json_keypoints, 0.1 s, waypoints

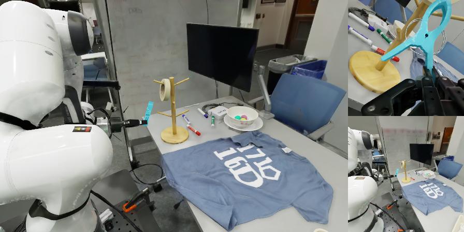R 361 433 157, 95 -28 -12, -16 -79 59, 6. Camera 89 -321 637, 44 75 -50, 84 -53 -5
{"arm": {"points": [246.3, 466.9, 170.8, 362.6, 442.9, 149.1, 358.5, 422.7, 164.4]}}

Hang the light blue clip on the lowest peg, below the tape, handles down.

{"arm": {"points": [254.5, 477.4, 154.7, 368.9, 454.6, 124.9, 367.6, 439.7, 138.2]}}
